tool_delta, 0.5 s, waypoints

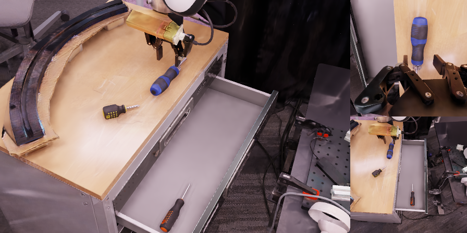R -17 742 931, 0 100 -1, -87 1 49, 50. Camera 827, 0 72 69, 100 0 0

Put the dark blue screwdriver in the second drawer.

R503501572500500502499
